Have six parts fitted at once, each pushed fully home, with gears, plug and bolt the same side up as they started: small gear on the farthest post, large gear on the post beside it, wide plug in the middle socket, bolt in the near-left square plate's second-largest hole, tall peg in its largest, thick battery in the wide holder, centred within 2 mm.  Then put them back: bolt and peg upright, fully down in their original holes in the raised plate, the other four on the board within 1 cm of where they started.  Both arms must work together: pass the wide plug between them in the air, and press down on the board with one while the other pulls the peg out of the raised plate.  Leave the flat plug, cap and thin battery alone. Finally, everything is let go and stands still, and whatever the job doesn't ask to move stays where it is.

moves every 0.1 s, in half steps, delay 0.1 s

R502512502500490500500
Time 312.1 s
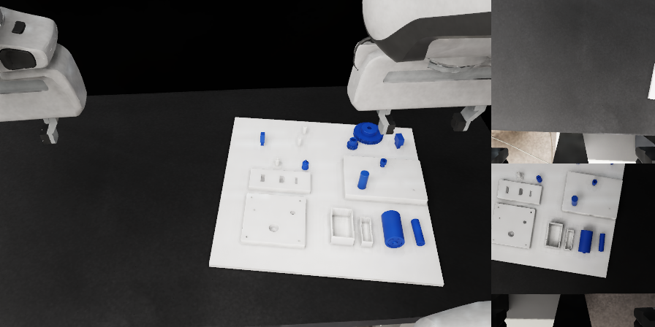C546 R554604365500600498600500507079e562517251 L428602357501600501599499511078e438516242

R504524504500480500500
R507542509500466500500
R513560511500454500500
R515574513498448500500
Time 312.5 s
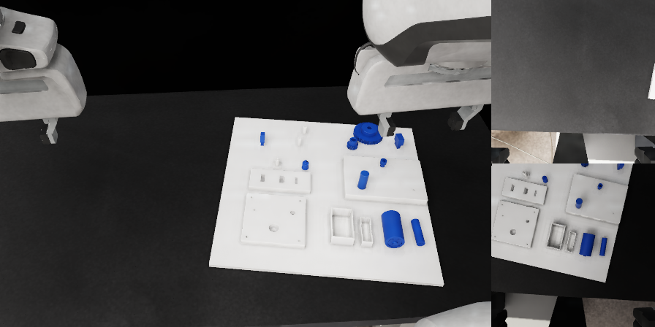C546 R555606366500600500598500519078e563516253 L428602357501600501599499511078e438516242

R515578513496446500500
R515580515496444498500
R515578515496444498500
R515578515496444498500
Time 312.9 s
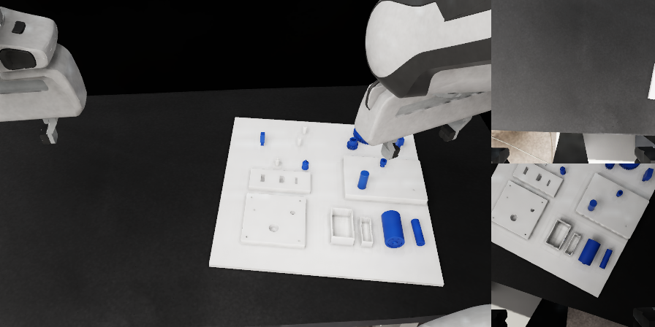C546 R556616368500600500589500545078e565514259 L428602357501600501599499511078e438516242

R515576515496444498500
R515576515498444498500
R513576513498444498500
R513576513498444498500
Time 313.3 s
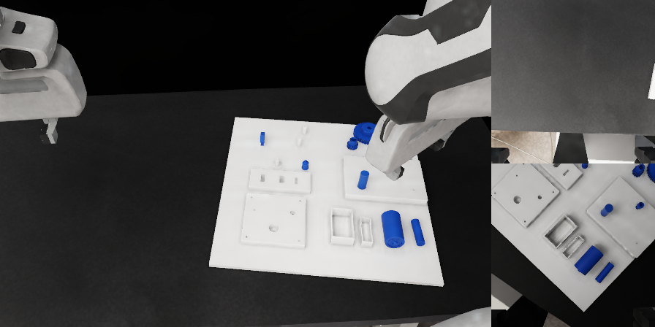C546 R558625370500600501574500567078e566512269 L428602357501600501599499511078e438516242

R513576511496444498500
R515576513496444498500
R515578513496444498500
R517578513498444498500
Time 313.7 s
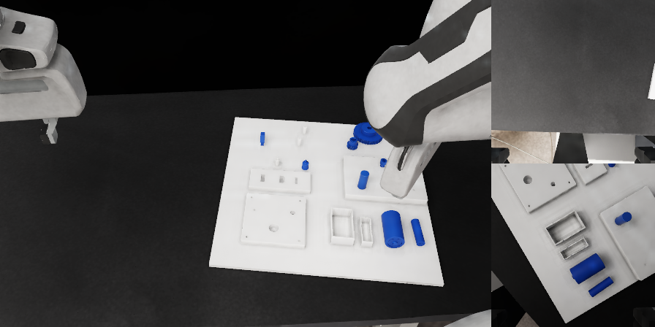C546 R560635372499600501550500587078e566510281 L428602357501600501599499511078e438516242

R517578513498444498500
R517582515498444498500
R515584517496444498500
R513584519496454498500
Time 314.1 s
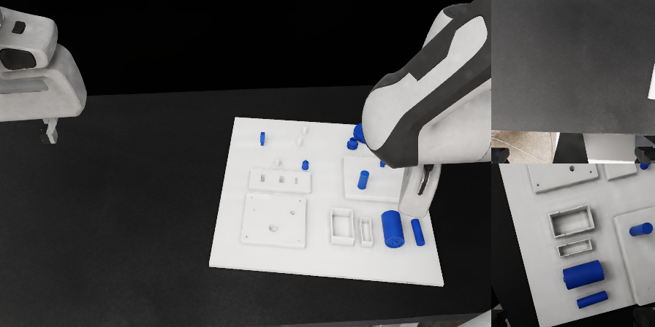C546 R561644373499600502527498596078e564511292 L428602357501600501599499511078e438516242

R510578523496464498500
R508568525496474498500
R508554521496482498500
R507544519498488498500
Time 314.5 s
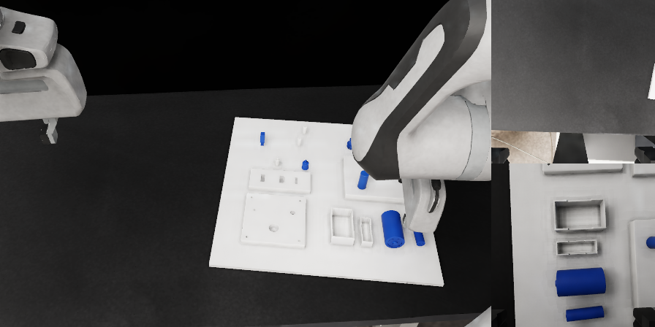C546 R562653376499600501512499599078e560512303 L428602357501600501599499511078e438516242

R505538516498492498500
R501534514498494498500
R499532512
R499532512
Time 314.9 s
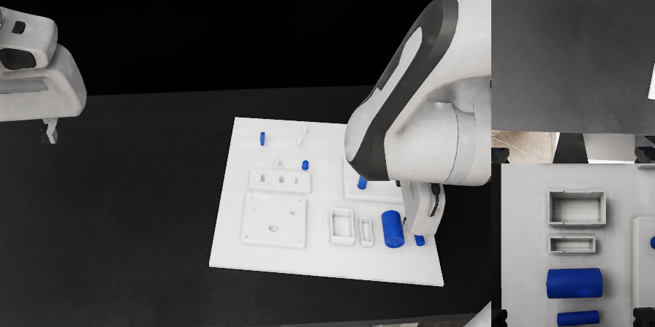C546 R563656377500600501509499600078e558514310 L428602357501600501599499511078e438516242

R501532512
R503532512498496500500
R503528510
R506522506
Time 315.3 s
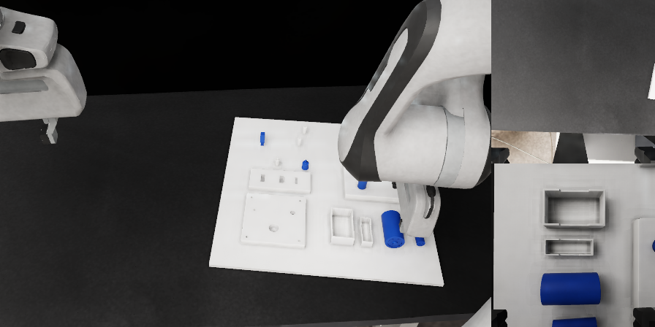C546 R562659378500600501508499600078e556515313 L428602357501600501599499511078e438516242

R506518504
R508514505
R506512504
R506512502
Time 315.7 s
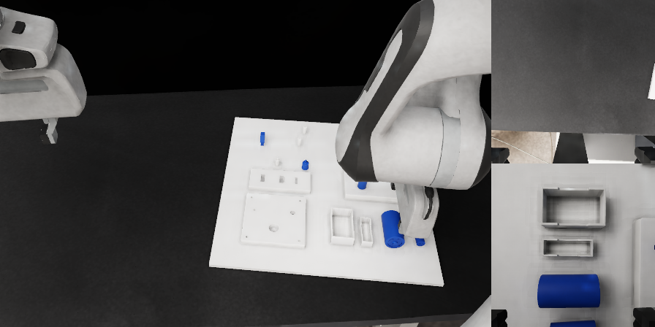C546 R562659379500600500508500600078e556516314 L428602357501600501599499511078e438516242

R506512502
R504510502
R502508502
hold
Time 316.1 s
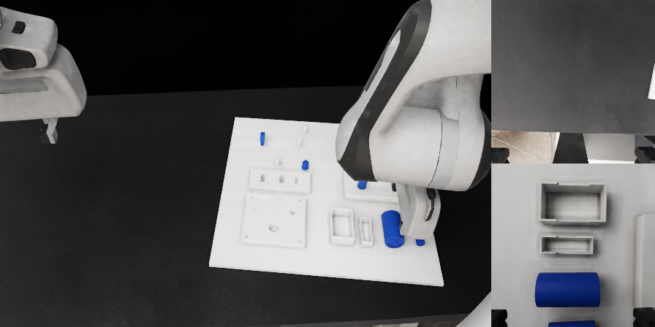C546 R563661379500600500507500600078e556516316 L428602357501600501599499511078e438516242

hold
hold
R500496500
R500496498
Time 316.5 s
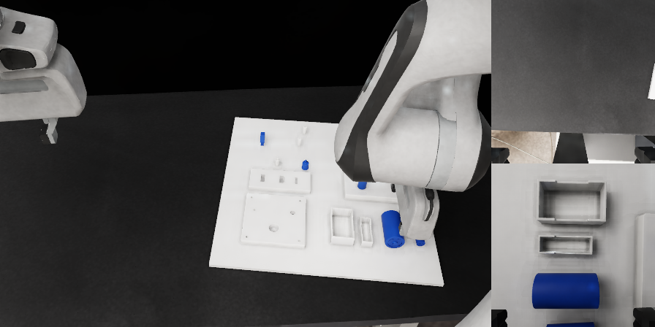C546 R563661379500600500507500600078e555517317 L428602357501600501599499511078e438516242

R500496498
R500496498
R500496498
R500496498
R500496498
R500496498
R500496498
R500496498
R500496498
R500496498
R500496498
R498512496
R496524494
R496530494
R497540492
R498544494498500498500
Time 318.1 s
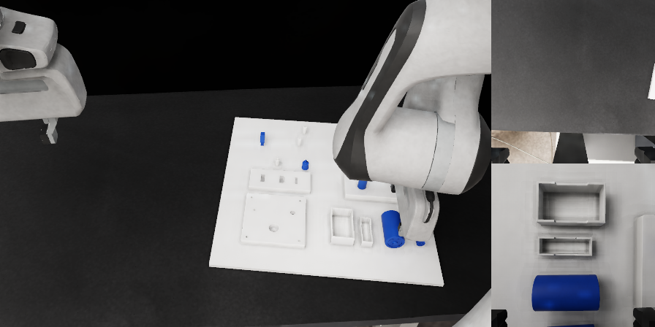C546 R563662379499600501508499600078e555517318 L428602357501600501599499511078e438516242

R498548494
R498544496
R498542498
R498538502
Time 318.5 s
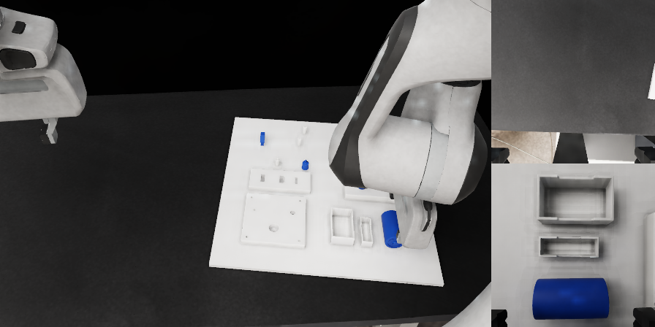C546 R563666378499600501508499600078e555519321 L428602357501600501599499511078e438516242

R498538504
R500538506
R500534506
R499532508
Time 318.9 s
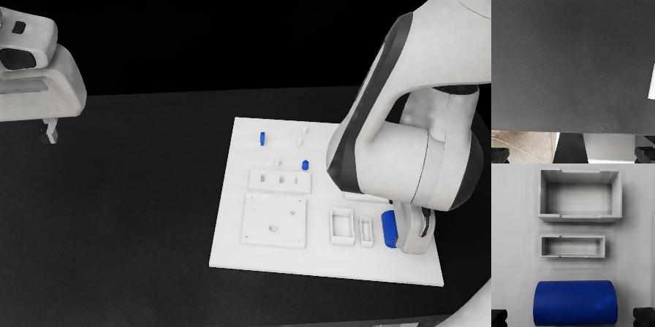C546 R563668377499600501508499600078e555520323 L428602357501600501599499511078e438516242

R497528508
R497524508
R495522508
R495522508
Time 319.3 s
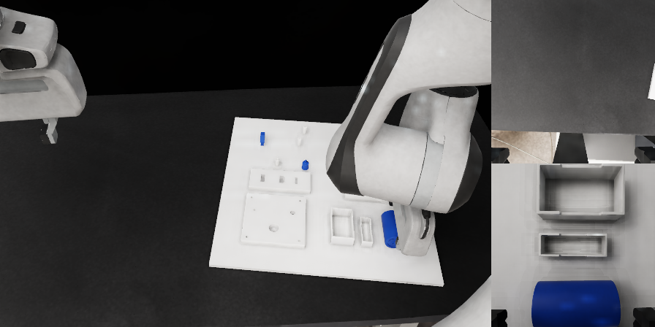C546 R563668377499600501508499600078e555521324 L428602357501600501599499511078e438516242

R497520508
R500518506
R502512504
R502504502
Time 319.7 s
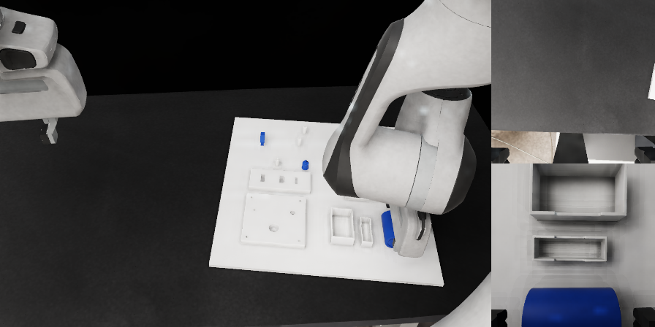C546 R562671378500600500508500600078e554522327 L428602357501600501599499511078e438516242

hold
R500492500
R498492498
R498492498
R498492498
R498492498
R498492498
R498492498
R498492498
R498492496
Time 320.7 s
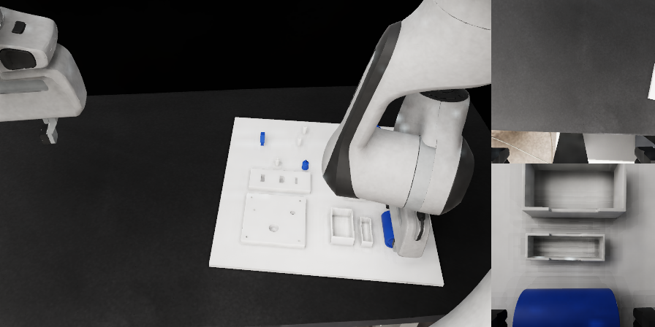C546 R563672379500600500508500600078e554523328 L428602357501600501599499511078e438516242

R498494494
R499496492
R499500492
R500500494
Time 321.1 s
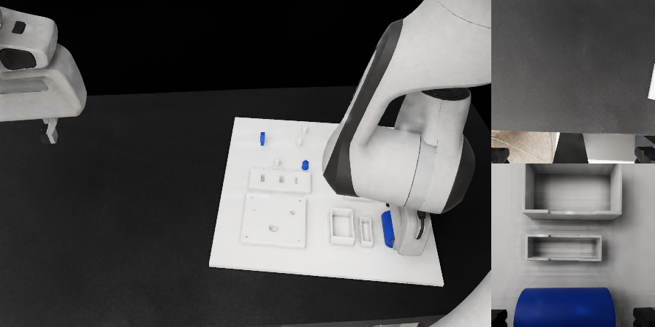C546 R563671378500600501508499600078e554522327 L428602357501600501599499511078e438516242

hold
hold
hold
R500500500500502500460
R500500500500502500460
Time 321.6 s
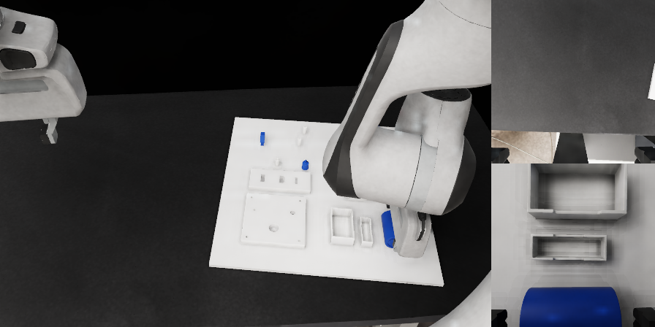C546 R563671378500600500508500600063e554522327 L428602357501600501599499511078e438516242

R500500500500502500460
R500500500500502500460
R500500500500502500460
R500500500500502500460
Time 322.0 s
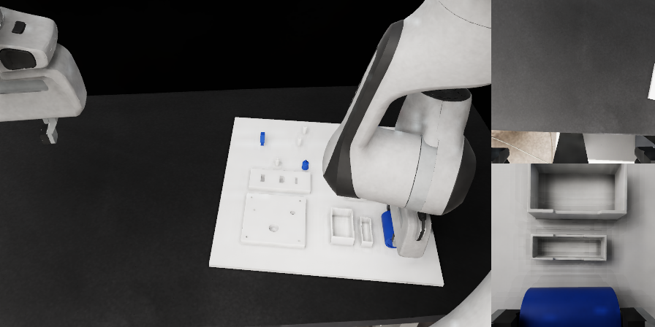C546 R563671378500600500508500600057e554522327 L428602357501600501599499511078e438516242

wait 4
R498484498
R498468496
R498444496
R496424496
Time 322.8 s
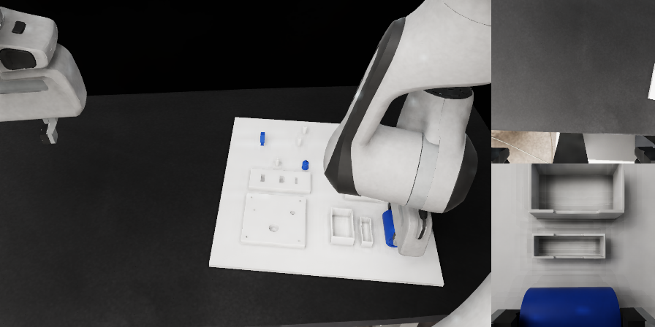C546 R563669378500600500509500600057e554520323 L428602357501600501599499511078e438516242

R468424498496498500490
R440432497492500499490
R440452497494500500490
R430476501492500499490
